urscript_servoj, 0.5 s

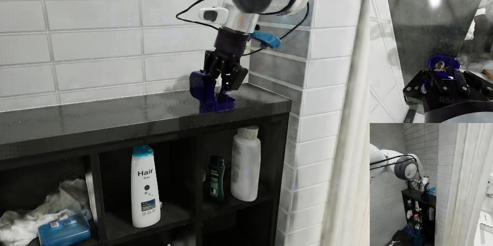R joints -34 49 22 -93 -15 151 -81, 718 -156 319, 23 8 -97, -93 30 -20, 50. Camera 250 490 545, 62 -70 -36, -75 -66 -1
servoj([-0.5866, 0.8544, 0.3858, -1.6317, -0.2668, 2.6312, -1.4218])
rq_move(112)

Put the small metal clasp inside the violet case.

servoj([-0.5904, 0.8482, 0.3884, -1.6434, -0.2676, 2.6330, -1.4221])
rq_move(69)
